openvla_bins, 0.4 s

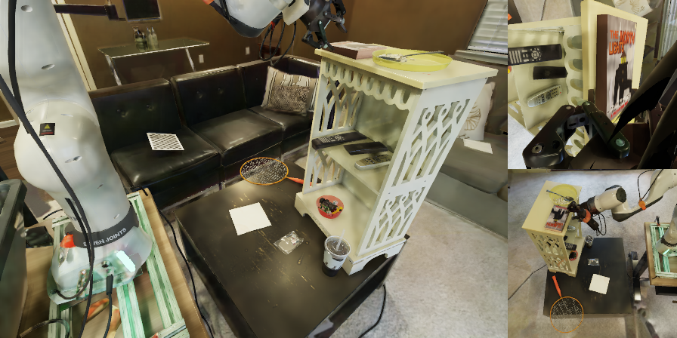R 245 -385 730, 73 34 59, 57 -78 -26, 50. Camera 900, -1 -81 -58

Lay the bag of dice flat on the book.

101 159 131 109 103 122 151
